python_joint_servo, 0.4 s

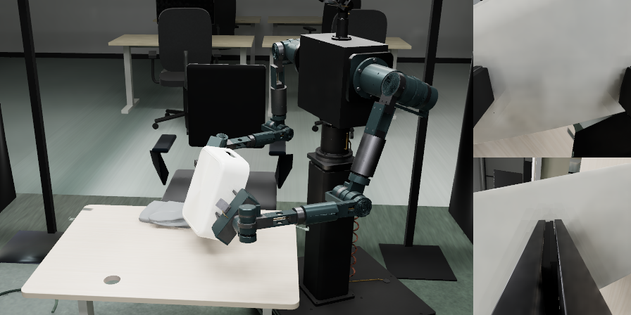R joints -95 86 76 -98 77 46 3, 483 -32 191, 51 84 -17, 5 -23 -97, 0. L joints -112 -84 92 -69 -89 98 40, 479 197 184, -15 -98 -12, -65 0 76, 80. Camera 994 1672 909, -32 -88 -34, -94 35 0
right.servo_j([-1.655, 1.498, 1.322, -1.704, 1.345, 0.799, 0.053])
right.gripper.move(0.000)
left.servo_j([-1.948, -1.474, 1.614, -1.211, -1.555, 1.711, 0.699])
left.gripper.move(0.080)

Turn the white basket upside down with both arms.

right.servo_j([-1.533, 1.440, 1.267, -1.694, 1.189, 0.838, -0.047])
left.servo_j([-2.044, -1.466, 1.680, -1.153, -1.468, 1.713, 0.901])
